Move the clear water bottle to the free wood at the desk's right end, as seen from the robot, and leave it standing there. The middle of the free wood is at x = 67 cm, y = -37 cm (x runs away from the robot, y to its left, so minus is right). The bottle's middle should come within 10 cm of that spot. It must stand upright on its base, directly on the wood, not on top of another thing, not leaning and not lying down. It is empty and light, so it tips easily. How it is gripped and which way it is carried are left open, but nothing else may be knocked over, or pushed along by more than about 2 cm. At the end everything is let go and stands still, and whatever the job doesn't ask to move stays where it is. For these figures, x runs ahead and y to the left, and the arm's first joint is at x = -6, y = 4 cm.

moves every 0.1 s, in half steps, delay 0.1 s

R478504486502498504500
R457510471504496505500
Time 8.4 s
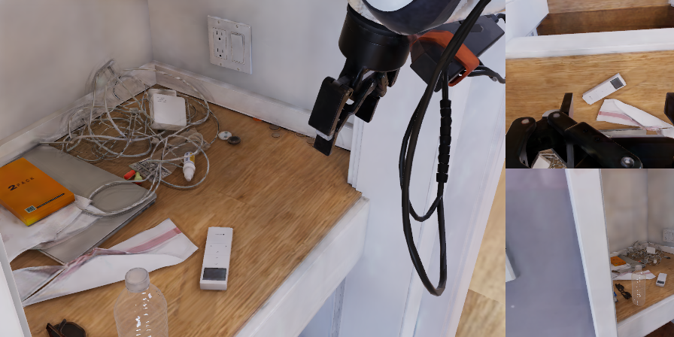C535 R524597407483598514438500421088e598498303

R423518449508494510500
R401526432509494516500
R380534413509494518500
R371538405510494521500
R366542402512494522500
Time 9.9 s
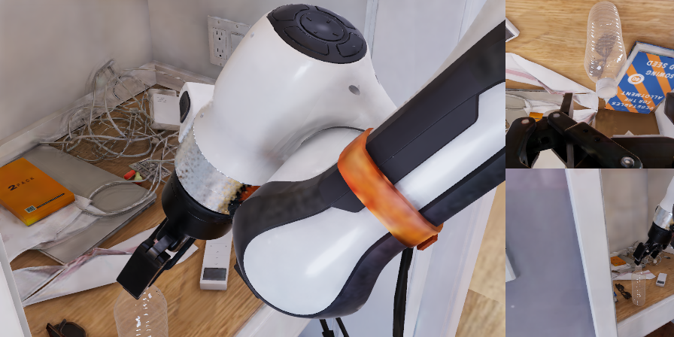C535 R471615371458587524450500413088e581499307

R498496503
R498496503
R498496503
R499496504
R499498504
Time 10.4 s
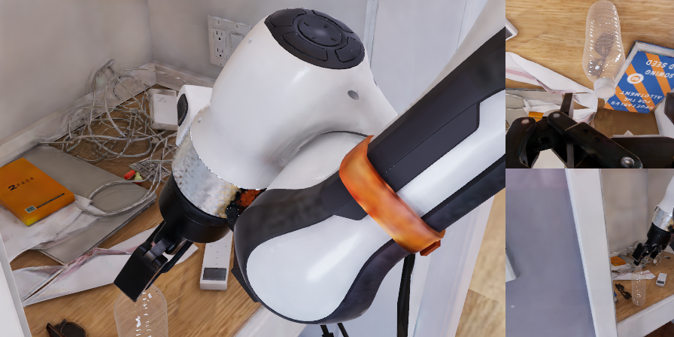C535 R470615371457587525450500414088e580499307

hold
hold
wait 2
R493510507
R488522514
R477538523
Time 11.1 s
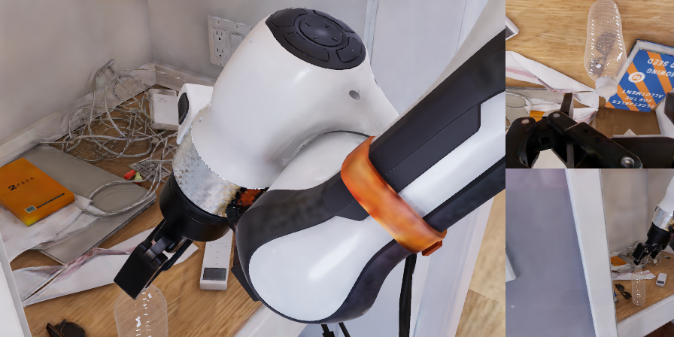C535 R470615371457587525449500414088e579500308

R468552529
R463556531500500500471
R461554529502500501471
R467544524502500501475
R474532521500500500485
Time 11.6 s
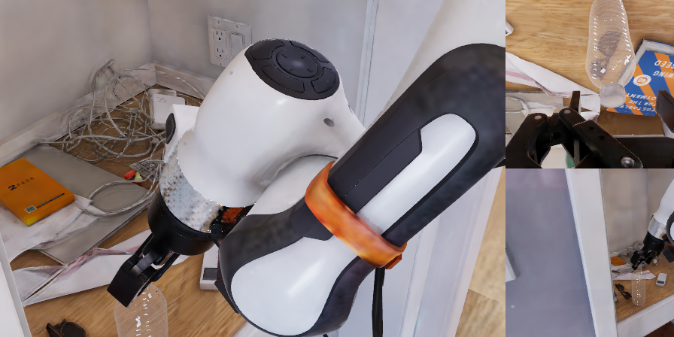C535 R466623375457587525449500414070e572502313

R482518512500500500494
R487506508
R494502506
R497500505
hold
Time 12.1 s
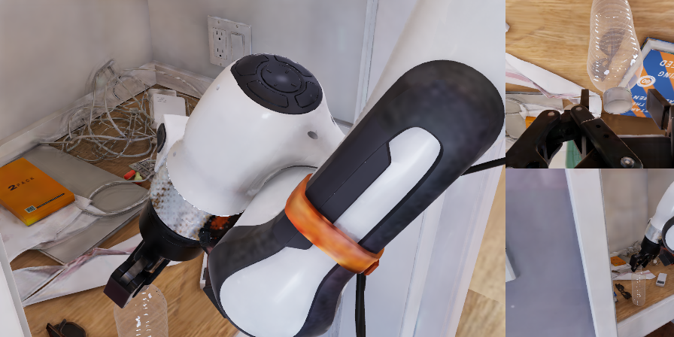C535 R464626377457586525449500414059e568504316

hold
hold
hold
hold
hold
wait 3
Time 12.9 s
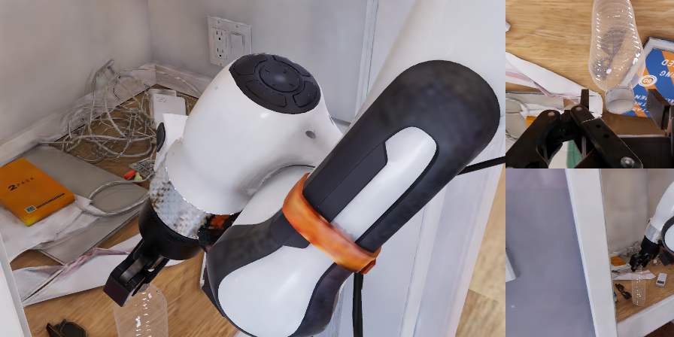C535 R463626377457586526449500414059e567504316

hold
hold
hold
R501500498500500500460
R501500498500500500460
